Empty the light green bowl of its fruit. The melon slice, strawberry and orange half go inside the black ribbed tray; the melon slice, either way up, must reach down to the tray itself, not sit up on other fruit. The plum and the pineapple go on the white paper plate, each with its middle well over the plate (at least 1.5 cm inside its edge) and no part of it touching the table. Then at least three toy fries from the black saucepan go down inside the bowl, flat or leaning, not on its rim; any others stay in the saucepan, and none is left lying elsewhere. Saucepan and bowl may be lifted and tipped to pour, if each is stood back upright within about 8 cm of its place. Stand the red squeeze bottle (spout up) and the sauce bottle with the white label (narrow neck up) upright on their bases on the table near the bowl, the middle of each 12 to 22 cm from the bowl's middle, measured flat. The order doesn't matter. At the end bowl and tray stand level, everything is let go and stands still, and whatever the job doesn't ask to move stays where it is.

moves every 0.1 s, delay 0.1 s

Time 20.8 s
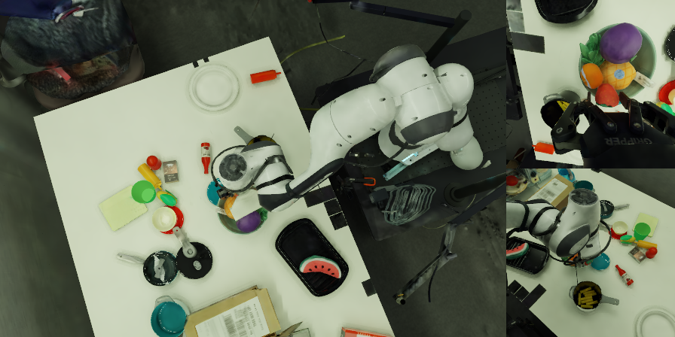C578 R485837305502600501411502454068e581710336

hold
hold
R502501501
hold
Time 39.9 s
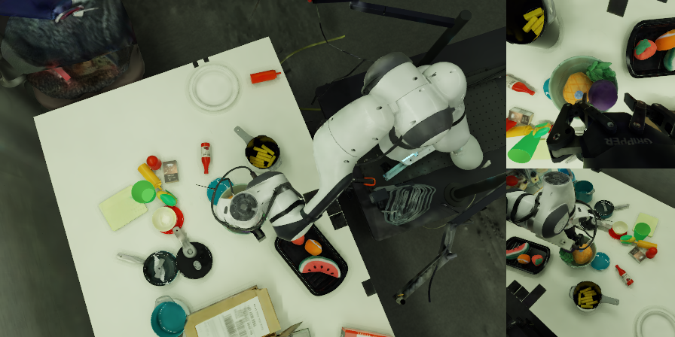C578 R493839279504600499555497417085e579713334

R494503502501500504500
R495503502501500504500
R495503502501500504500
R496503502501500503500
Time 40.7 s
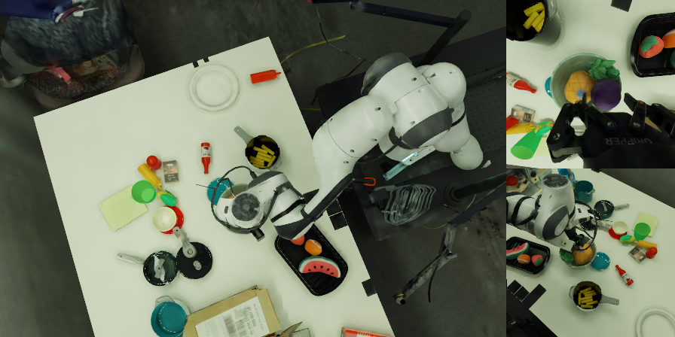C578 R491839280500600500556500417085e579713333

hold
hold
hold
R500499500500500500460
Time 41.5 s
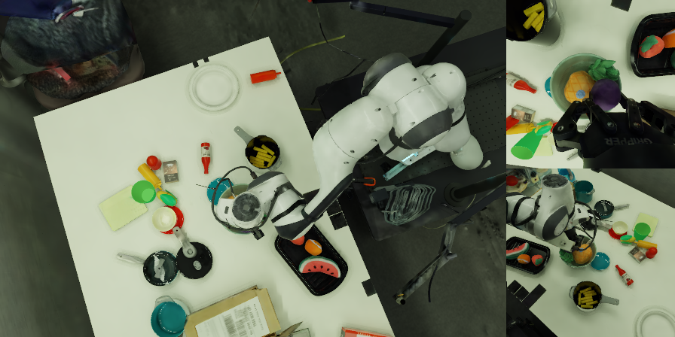C578 R491840280500600500556500417051e579713333

R500499500500500500460
R500499500500500500460
R500499500500500500468
R500499500500500500468
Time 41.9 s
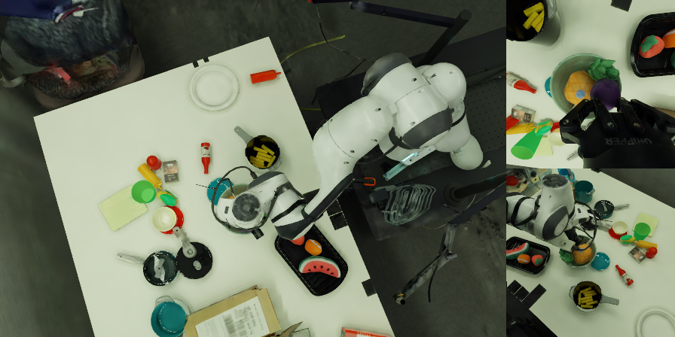C578 R491840280500600500556500417032e579713333

R500499500500500500468
R500483501
R500467502
R497450518
R496439535
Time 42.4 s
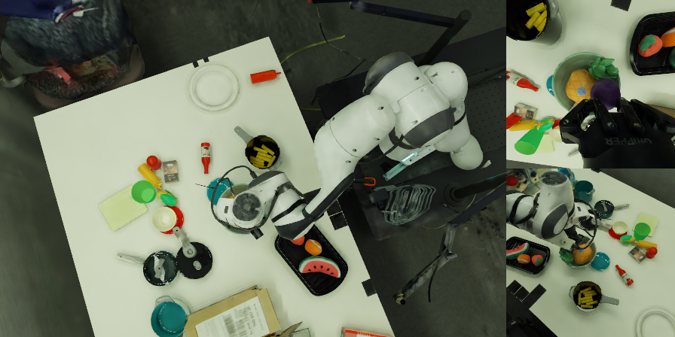C578 R491836280499600500556500417032e580712334

R492450560
R490466577
R491485586499499497490
R493497588498498496490
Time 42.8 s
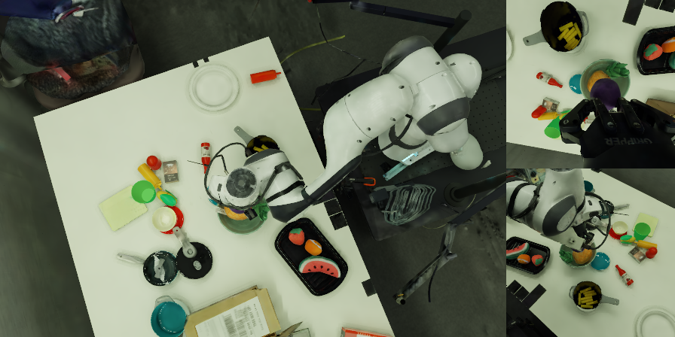C578 R484821300497600502554503416032e587706341

R494503585498498496490
R493504582497498497490
R492507580497498498490
R490509579497498498490
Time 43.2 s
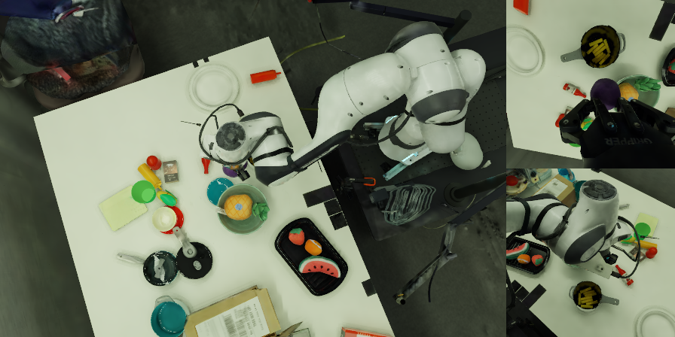C578 R481822325499600503554503416032e587705347

R489514578497498499490
R486518576496498499490
R483525575496497500490
R480530575496497500490
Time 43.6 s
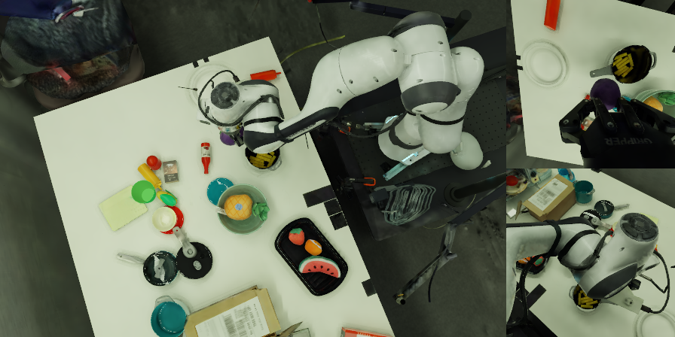C578 R478825354500600503554503416032e585706353

R477533575497498500490
R474535575497498500490
R473537574497498500490
R472538573496498500490
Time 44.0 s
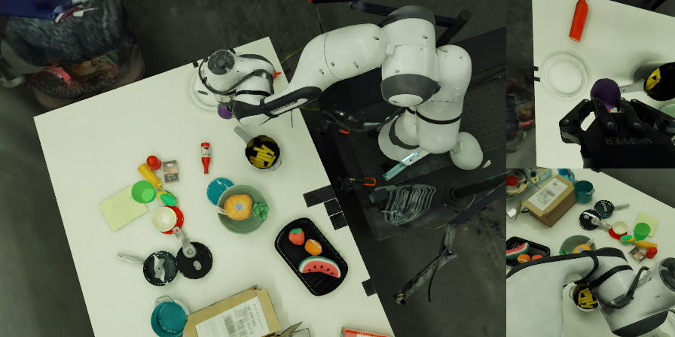C578 R475832376500600503554503416032e579710358

R474546559496498500490
R477552544497498501490
R480549524497498501490
R484543510497498501490
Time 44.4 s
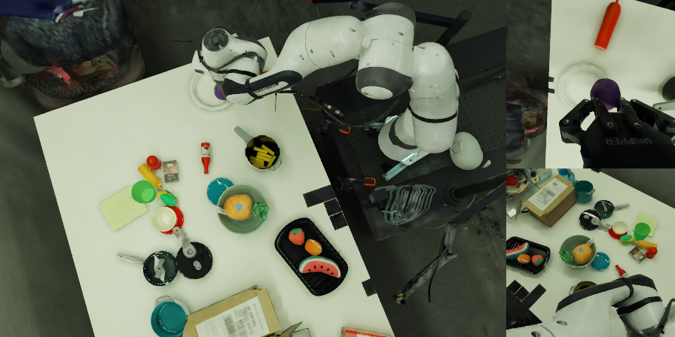C578 R471845396501600503554502416032e569718365

R486527502497498501490
R488515499497498501490
R490506498496498501490
R492503498496499501490
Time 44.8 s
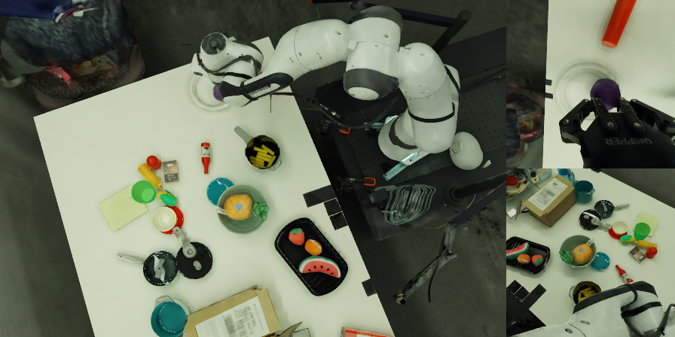C578 R469851397501600503555502416032e565723366

R494503497496499501490
R495505497497499501490
R496505498497499500490
R497504499
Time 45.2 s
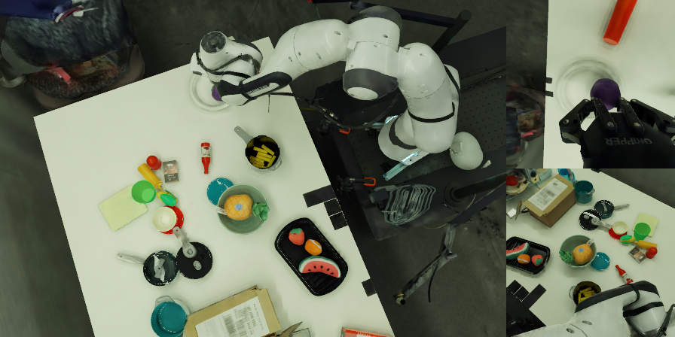C578 R468851397500600501555501417031e564723366

R498503499
hold
hold
R501498499
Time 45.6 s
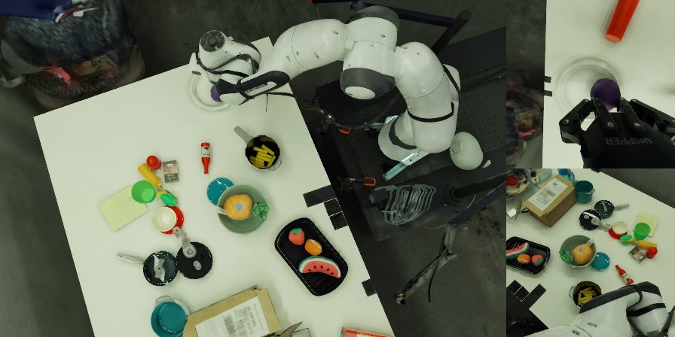C578 R467852397500600500556500417031e564724367

R502498499
R502499499
R502499499
R502499500
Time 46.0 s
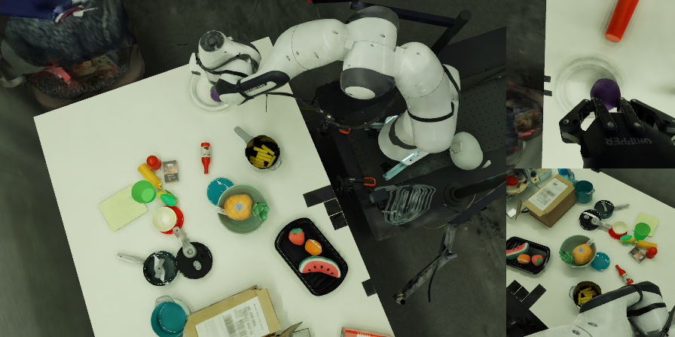C578 R467852397500600500556500417031e564724367

hold
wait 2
R501498500500500500540
R501498500500500500540
R501498500500500500540
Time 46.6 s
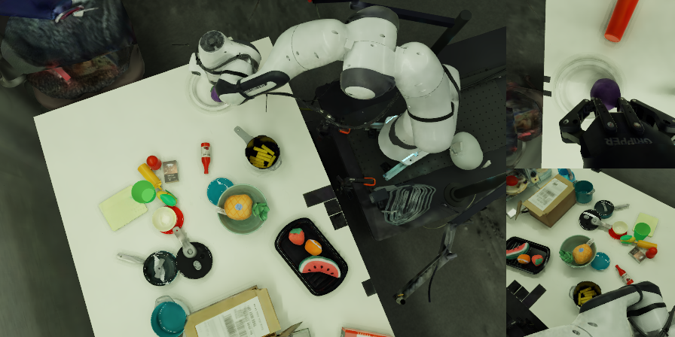C578 R467852397500600500556500417041e564724367

R501498500500500500539
R502484492500500500530
R503470484500500500520
R507455463500504500510
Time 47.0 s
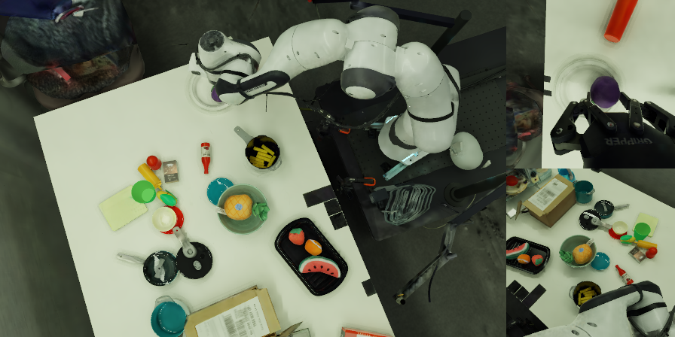C578 R467850396500600499556499417079e565722366

R510446445501507500500
R516451426501512500500
R521459416502515500500
R524468413502517500500
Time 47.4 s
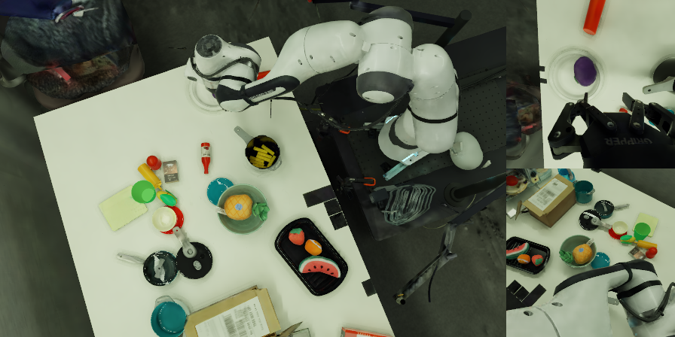C578 R467836380500600498550498414080e571716361

R525475415503518499500
R525481418503518499500
R523485419503519500500
R522490419503519500500
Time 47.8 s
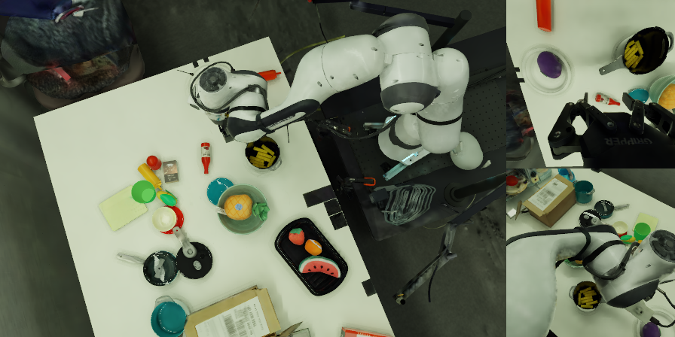C578 R472827349500600497533497406080e579710352

R521494419503520500500
R520498418503520500505
R519501418503520500505
R518505418503519500505
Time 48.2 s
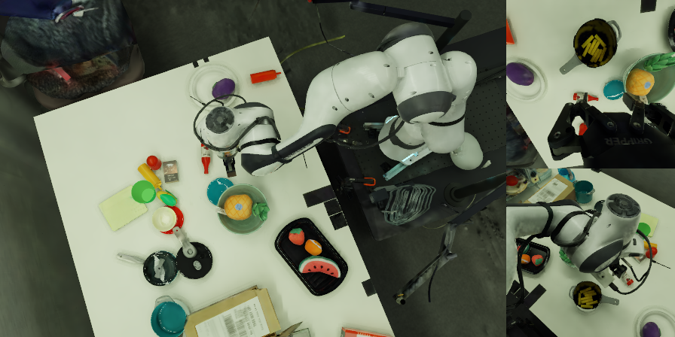C578 R477825321501600497515497401085e583708345

R516507419504519500500
R512509429504518501500
R507511438504516501500
R500510462503511501500
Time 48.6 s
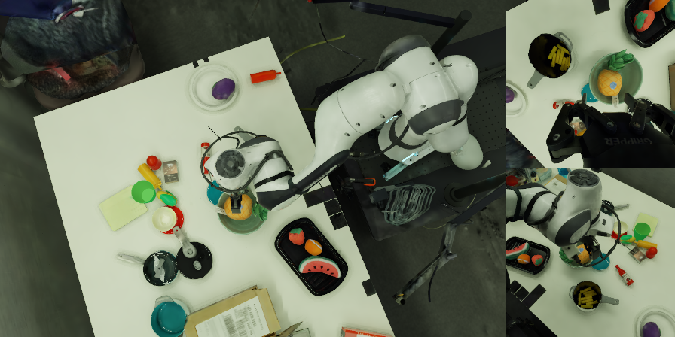C578 R484826296501600498498498400086e584708339

R494509483503507501500
R491508498503504501500
R491506503503503501500
R492506504503502501500
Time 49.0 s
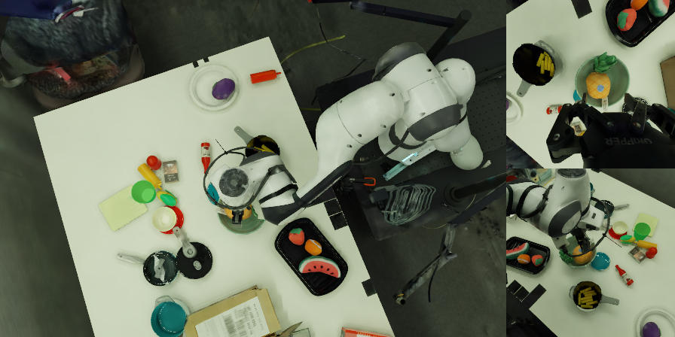C578 R485827291501600498493498400086e583709337

R493505503
R494505502
R496504501
R498502500
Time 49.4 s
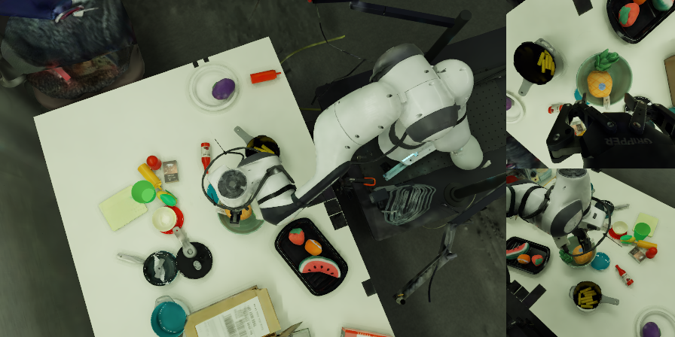C578 R483828292500600500492500400086e582710336

hold
hold
hold
hold
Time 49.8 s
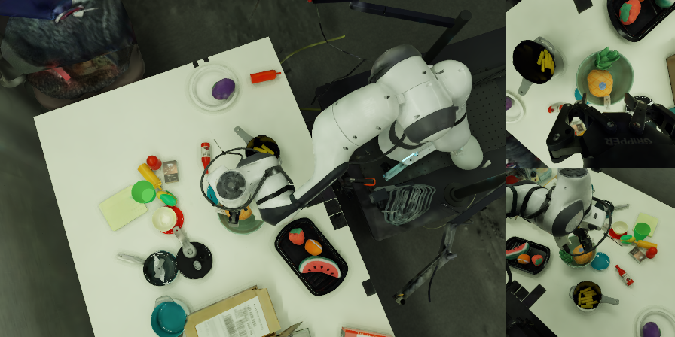C578 R482828292500600501491501400086e581711336

hold
hold
hold
hold
